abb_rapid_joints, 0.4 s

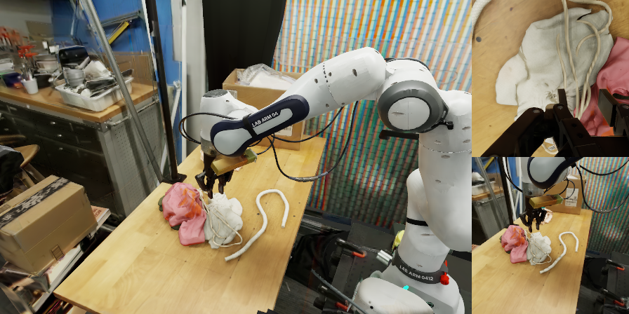R joints 28 15 -16 -108 7 125 29, 608 147 145, 5 4 -100, 36 93 6, 34. Camera 125 773 784, 46 -71 -54, -84 -54 0
MoveAbsJ [28.3,15.2,-16.4,-108.1,6.8,124.7,29.5], vmax, fine, tool0;
g_MoveTo 33.9;

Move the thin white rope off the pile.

MoveAbsJ [28.9,20.4,-16.1,-101.3,5.8,120.2,32.3], vmax, fine, tool0;
g_MoveTo 32.8;
